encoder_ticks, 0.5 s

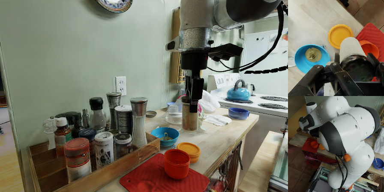R joints 51 -8 2 -139 0 130 11, 278 371 187, -2 -2 -100, -66 75 0, 50. Camera 63 758 303, 74 -65 -19, -66 -75 1
2624,1957,2076,470,2048,3525,2174,50

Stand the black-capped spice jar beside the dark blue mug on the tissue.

2568,1776,2036,308,2035,3521,2197,9
